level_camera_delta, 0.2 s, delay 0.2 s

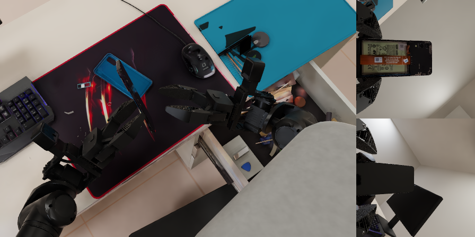R -42 656 237, -95 -32 4, -21 70 69, 92. L -80 660 219, 72 -37 58, 20 -70 -69, 74. Camera 866, 0 96 28, 100 0 0

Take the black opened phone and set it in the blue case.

R454487499499501498501 L500500500500500500459
